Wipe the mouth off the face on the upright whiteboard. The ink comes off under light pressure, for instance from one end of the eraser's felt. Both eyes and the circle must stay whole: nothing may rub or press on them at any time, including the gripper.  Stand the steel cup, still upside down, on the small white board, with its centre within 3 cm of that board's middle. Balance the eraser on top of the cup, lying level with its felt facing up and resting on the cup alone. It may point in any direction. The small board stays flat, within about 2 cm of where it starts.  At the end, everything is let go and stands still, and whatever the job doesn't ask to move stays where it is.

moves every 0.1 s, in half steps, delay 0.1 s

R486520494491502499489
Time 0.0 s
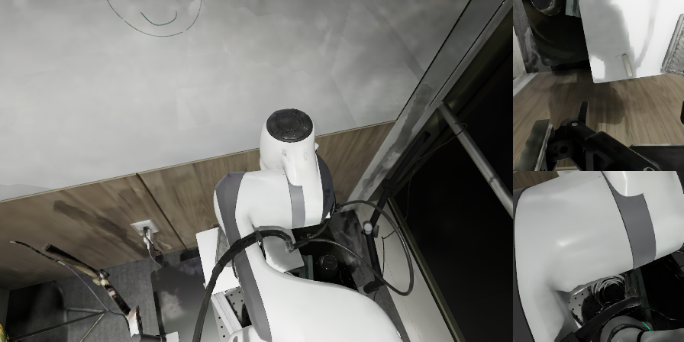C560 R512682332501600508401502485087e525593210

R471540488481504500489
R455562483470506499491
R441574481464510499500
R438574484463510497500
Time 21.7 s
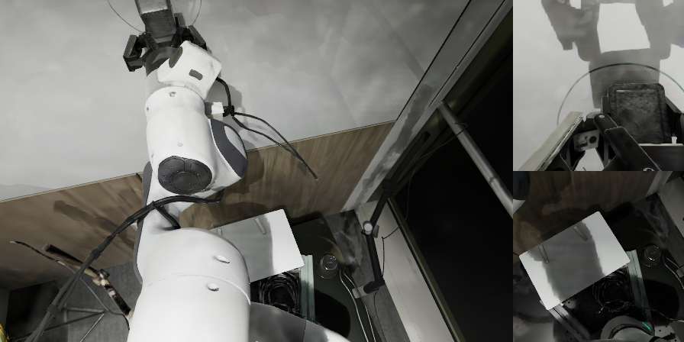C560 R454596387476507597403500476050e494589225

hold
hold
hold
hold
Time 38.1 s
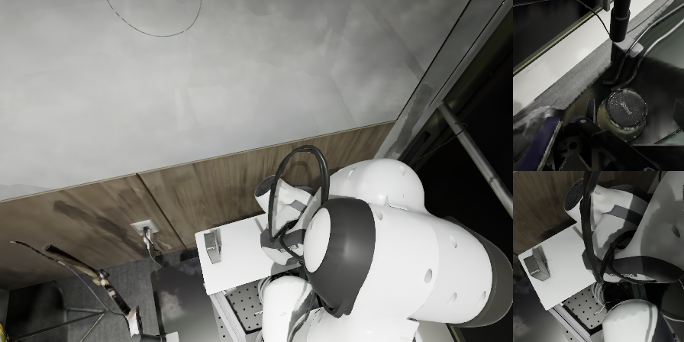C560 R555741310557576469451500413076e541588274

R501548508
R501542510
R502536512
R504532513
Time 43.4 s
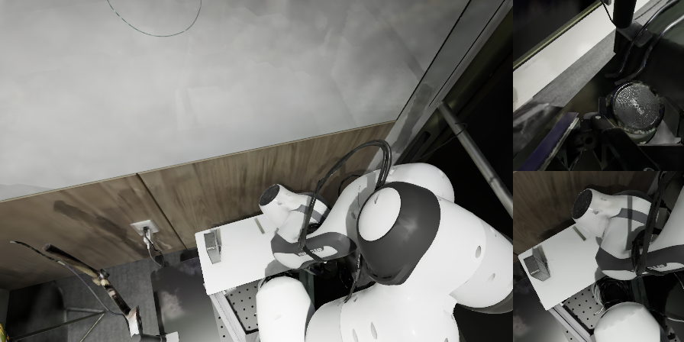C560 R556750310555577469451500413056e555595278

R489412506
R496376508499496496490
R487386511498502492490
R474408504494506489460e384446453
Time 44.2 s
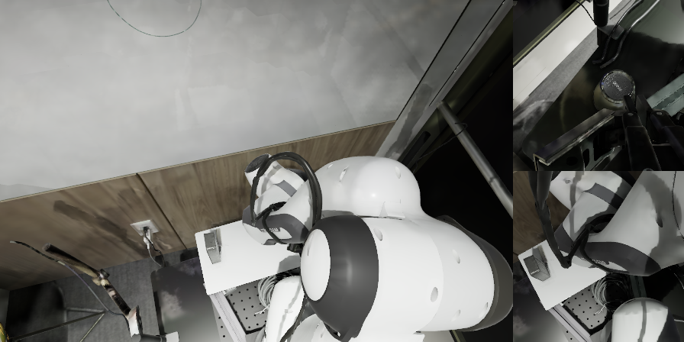C560 R541731316549579463440499420000e537585269

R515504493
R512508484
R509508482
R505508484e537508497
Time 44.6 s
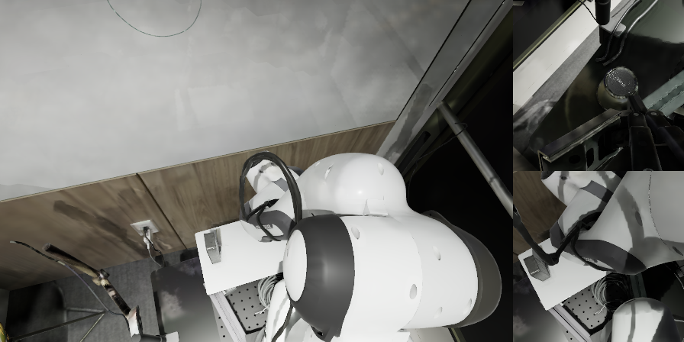C560 R543731318549579464440501420000e534585270

R503508484496496501500e535508497
R505506484
R506506487
R508504491
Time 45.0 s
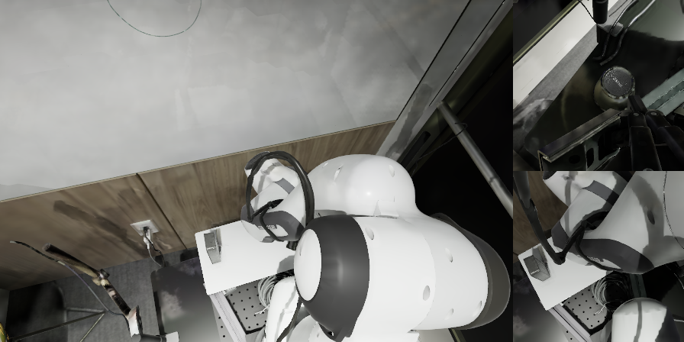C560 R542731316548579463441498420000e537585270

R509502495
R506500498
hold
hold
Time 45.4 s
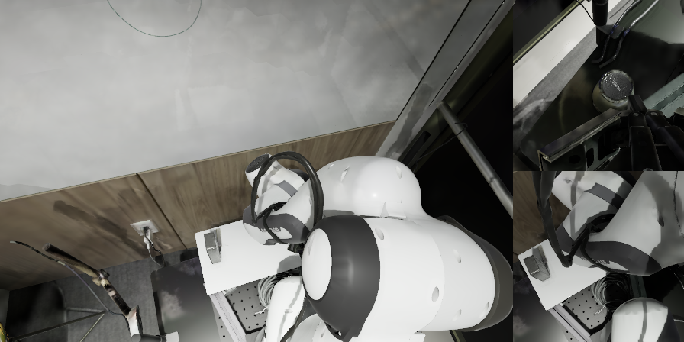C560 R543732315549579463441499419000e538586269

hold
hold
hold
hold
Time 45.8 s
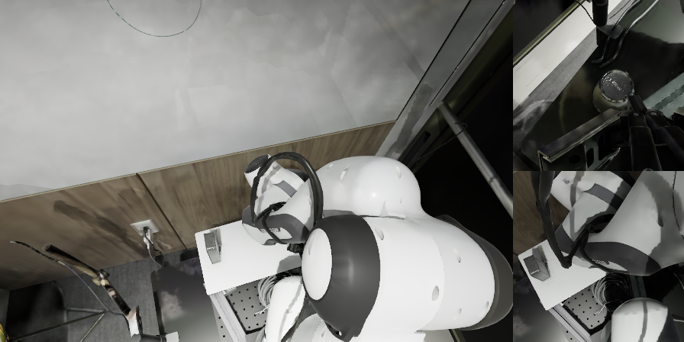C560 R543732315549579463441499419000e538586270

hold
R511506496501494502540
R523512493501488504540
R529518484502484508540
R525524481504482511540
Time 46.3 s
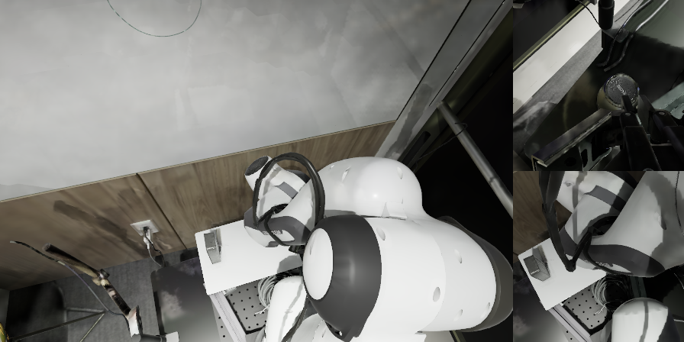C560 R547732315552578466445500417021e540586268

R517524482502482514540
R510522486502484514540
R505518490500486515533
R502516493500486513523
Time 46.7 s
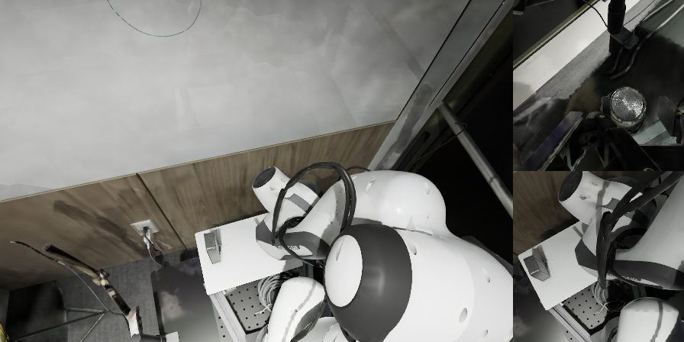C560 R551735313552580470450500413060e545587265

R504514492502486512514
R504514492501486510500e523506474
R504512492501488510500
R498510494499490511500
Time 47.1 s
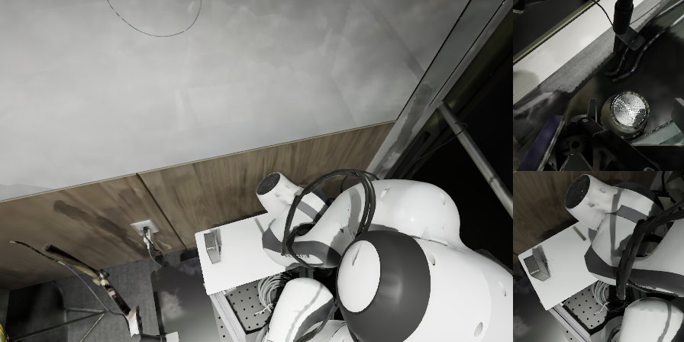C560 R553736312552581474454500411073e547588263

R494508496499494509500
R493506498499494509500
R493504498498494507500
R495504497498496507500
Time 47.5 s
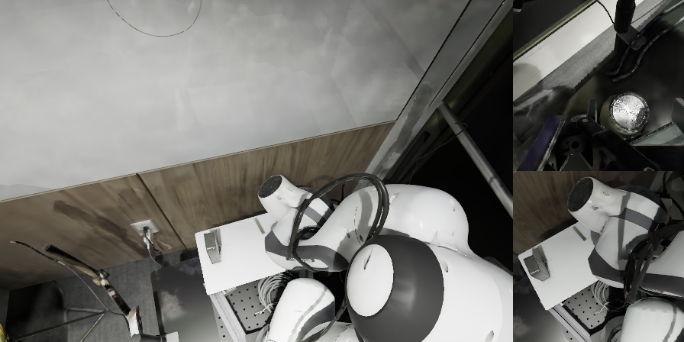C560 R553737312552582474455500410073e549588261

R495504497498496507500
R495504497500496506500
R496502499
hold
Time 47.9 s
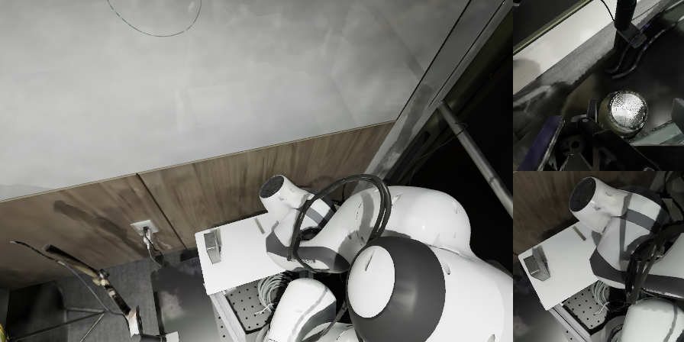C560 R552737311550583475457498410073e549588261

hold
hold
hold
hold
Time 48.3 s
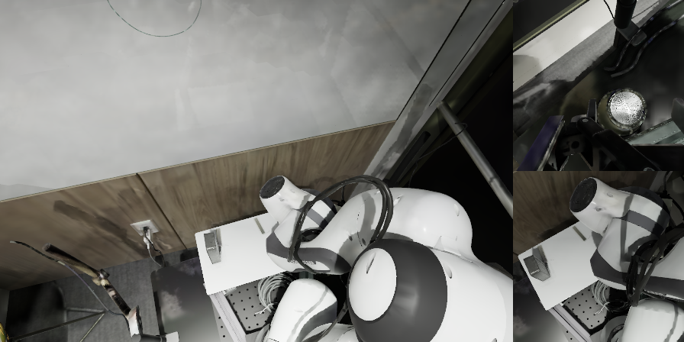C560 R552737311549583475458498409073e549588261

hold
R502514499
R503530497499502498500
R507544496
R514542498501502491500
R520534508505502488500
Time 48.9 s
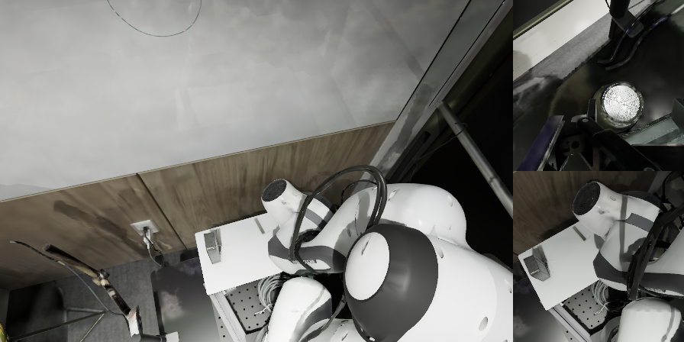C560 R550744309547584474458495409073e549589265

R519524515505504490500
R516520516506506492500
R511518515504506494500
R509518514504506494500
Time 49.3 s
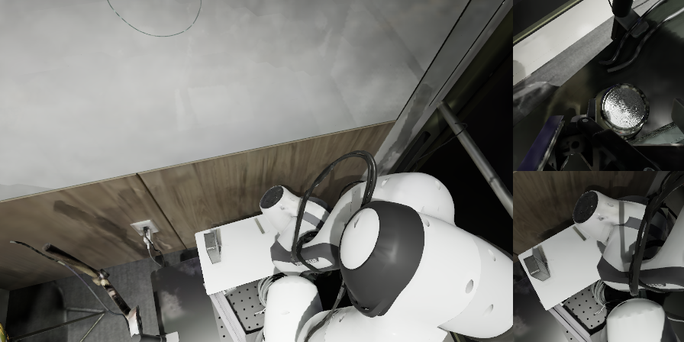C560 R552747309549583475458498409073e550590271

R508518512504506494500
R510520511503506495500
R510514511503506495500e540526519
R510508511502506493500
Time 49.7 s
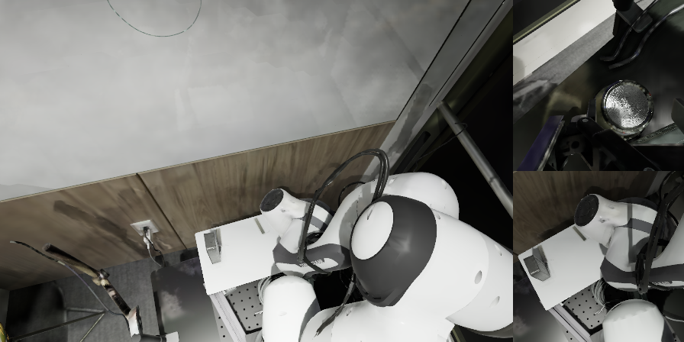C560 R552750309549584476458498409073e554593273

R510504511502506493500
R510502511502506493500
R512500511502506493500
R512498511502506493500
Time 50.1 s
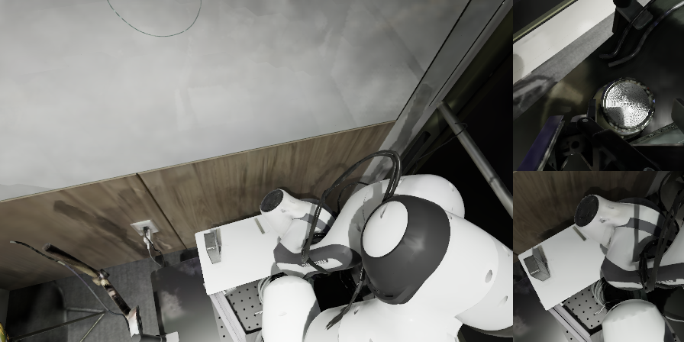C560 R552751309549584476457498409073e556594273

R510498511503504495500
R506498506
R503500503
hold
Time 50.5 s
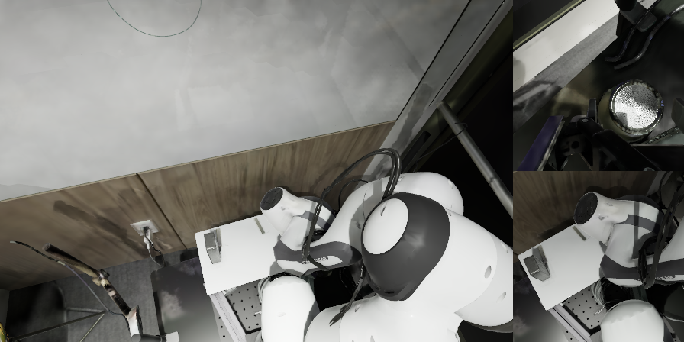C560 R553751311551583476456500410073e557595274

hold
hold
hold
R500500500498500501460
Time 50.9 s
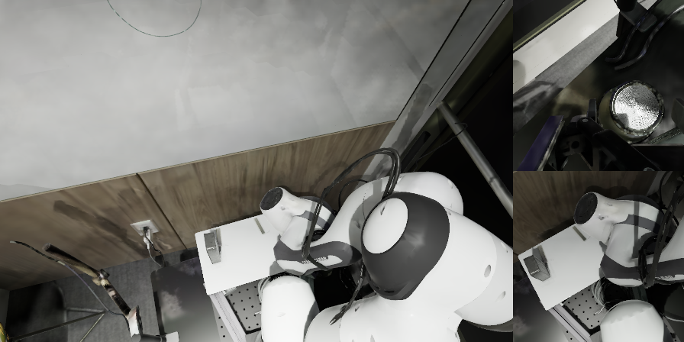C560 R553751311551583476456501410073e557595274

R500500500498500501460
R500500500498500501460
R499500498500500500460
R499500498500500500460
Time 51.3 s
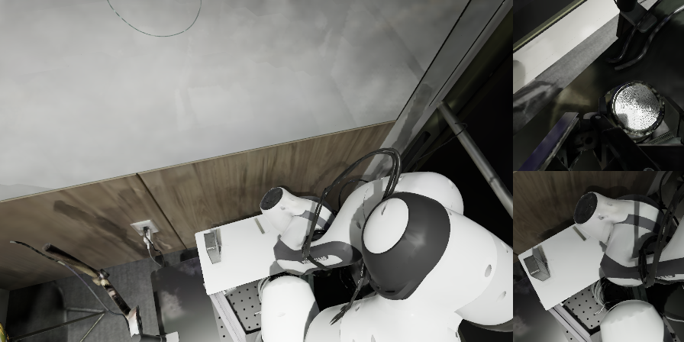C560 R553751311551583475456500410056e557595275

R499500498500500500460
R499500498500500500460
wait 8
R499472504
R499446511
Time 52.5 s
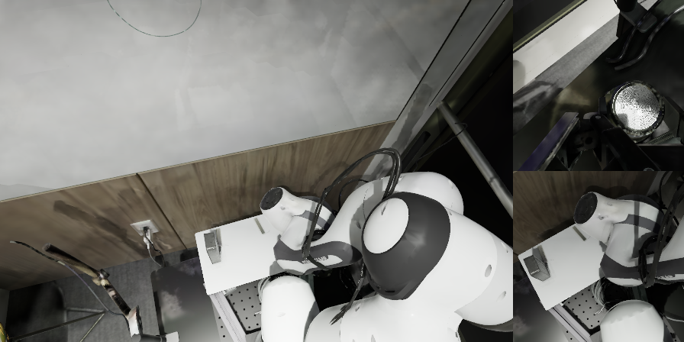C560 R553750311551583475456501410056e555594273

R496402520
R497370524
R472390524e444458417
R446414522493498498490e454474456
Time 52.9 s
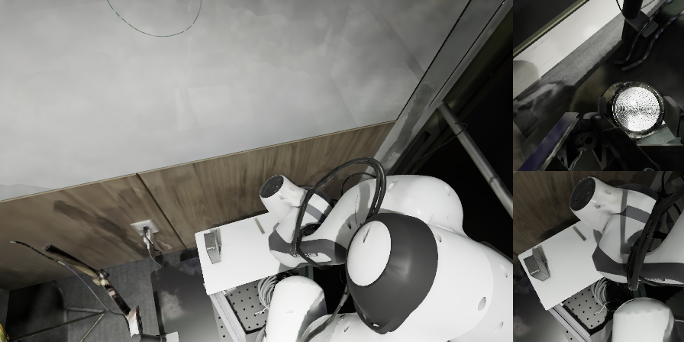C560 R552738316551583477455503411056e549589267

R426438524492500501490
R416464527492500501490
R415478530491500499490
R416486531491500497490
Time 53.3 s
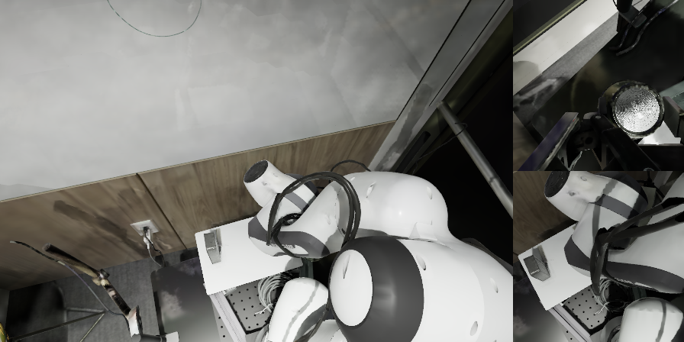C560 R539731320549584475454500411056e542586265

R443490527492500494490
R446492528496498493490
R441496525496500495490
R426498524
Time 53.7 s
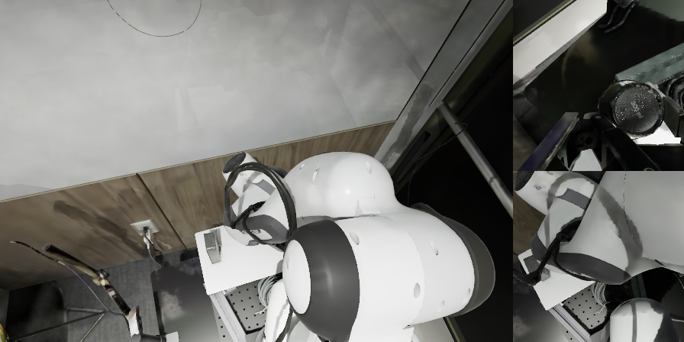C560 R527731322548583471453497412056e528584270

R449496525498498494490
R452492526501496489490
R448494521502496487490e352512483
R428498513499498492490
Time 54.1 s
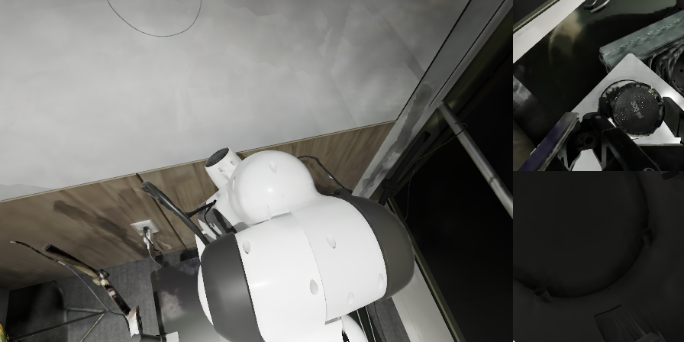C560 R516730323548582470452496413056e508584270

R446500509498498494490
R445504505
R446504501495502497490
R441506498493502498490
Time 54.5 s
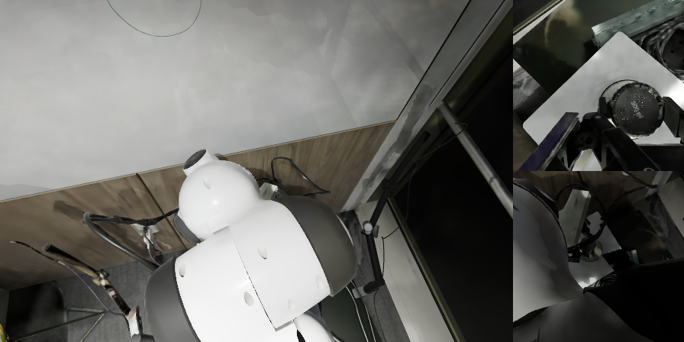C560 R505731323550582471452498412056e496585268

R446504496493502498490
R461504498494500496490
R477514499495500497490
R489522499495500497490
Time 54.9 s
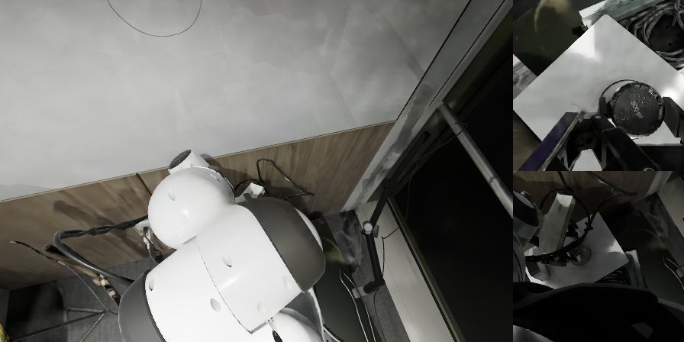C560 R497731323550581471452498412056e490587267

R496526499493500498490
R499528503
R497530505
R496530506
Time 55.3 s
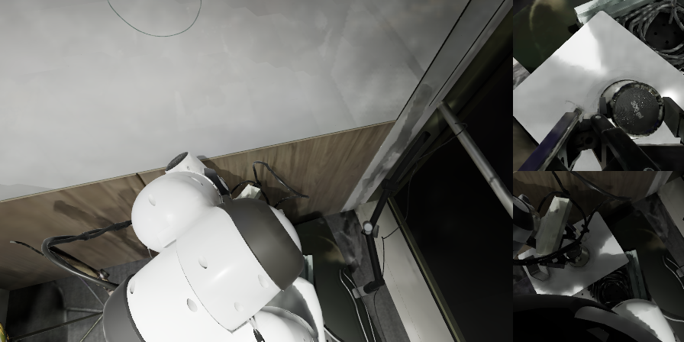C560 R497734322551580469451497413056e485589268

R496530506
R497530505
R497524505
R499518504
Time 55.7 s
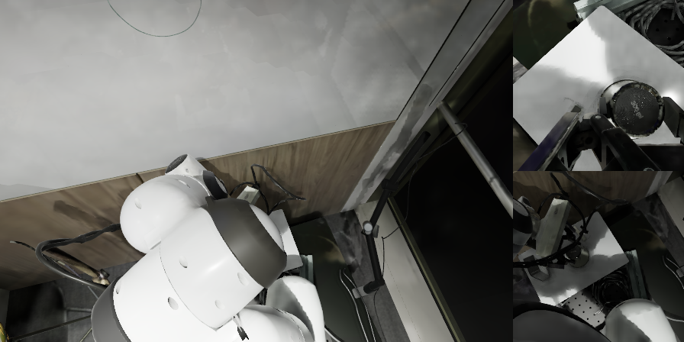C560 R497736322552580469451498413056e481591268

R497514505
R497514503
R497514503
R496514501
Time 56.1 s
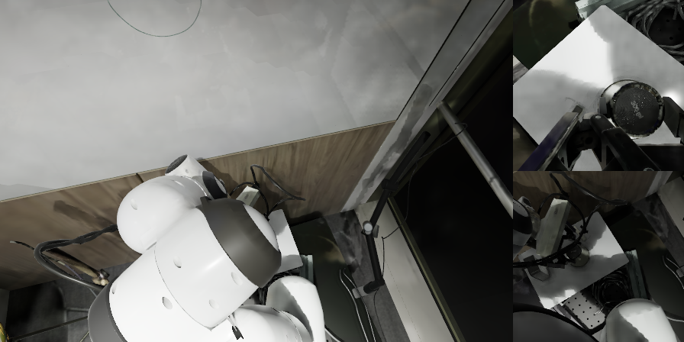C560 R496737323552580469452497413056e480591268

R499512503
R499508503
R500506500
R499506498
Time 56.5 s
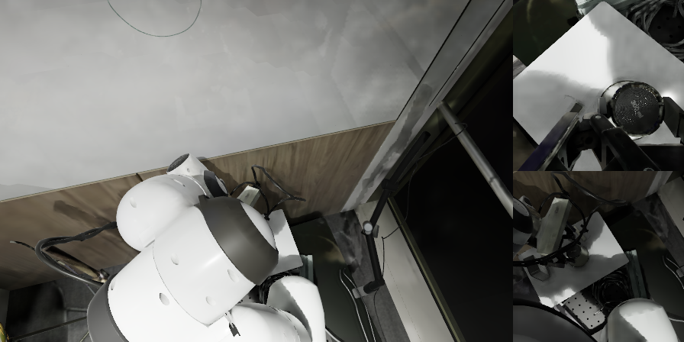C560 R496737323551580468452496413056e480592269

R499506498
R499506498
R499506498502502499521
R499506498502502499521
R499506498502502499521
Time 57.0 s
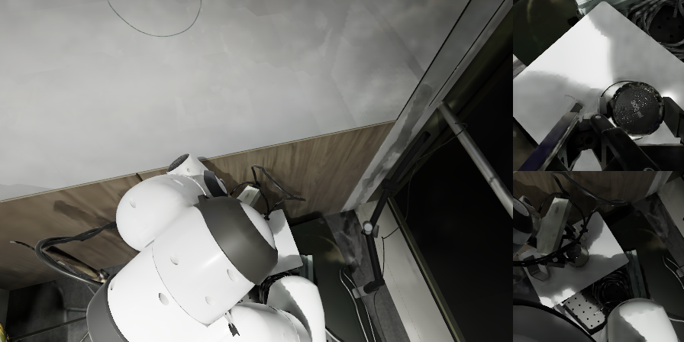C560 R496737323551580468451496413062e479592269

R499504498500500500514
R500502500500500500505
hold
hold
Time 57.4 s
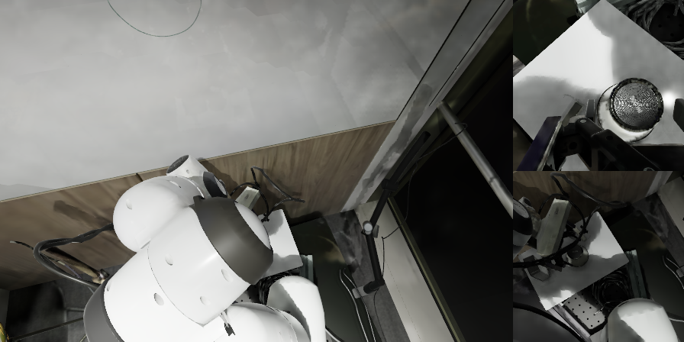C560 R496738323551580468451496413076e478592269

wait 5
R496472501
R495446504
R491402505
R489368506
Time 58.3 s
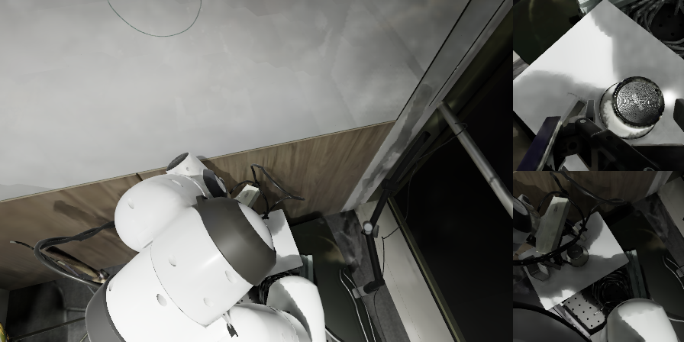C560 R496734325552580469452497412076e483590268

R467364496500488500500
R447374486497478499500
R433410473497466497500
R427440469498458492500
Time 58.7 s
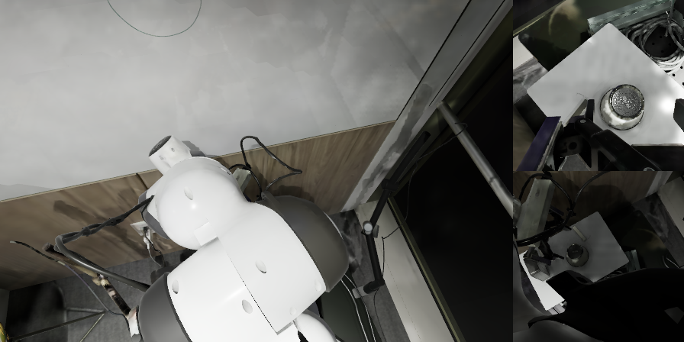C560 R489716326554579472461495408076e498584267

R431466470500454487500
R435482475503450484500
R439488480503448482500
R447490486502450480500
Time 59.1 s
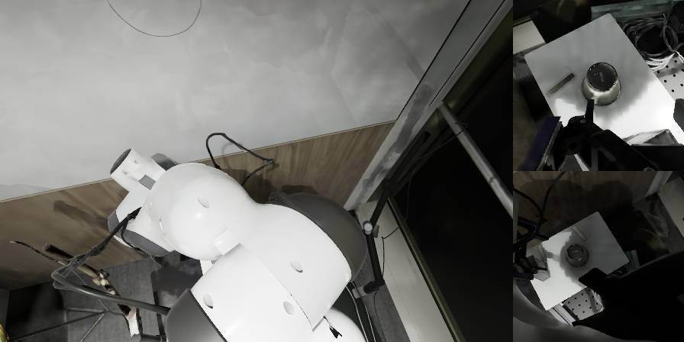C560 R476713320560579485483494402076e502583265

R467492496503460482500
R474492504503466482500
R480492509503470484500
R480490509502472487500e468506485
